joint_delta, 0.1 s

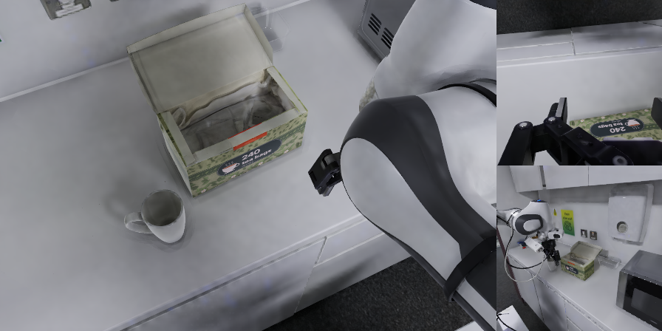R joints -1 -35 -4 -139 3 109 -2, 388 -14 241, 9 6 -99, 5 100 6, 88. Camera 178 233 785, 46 -20 -86, -40 -92 0

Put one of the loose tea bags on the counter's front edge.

R507574521549507532535500
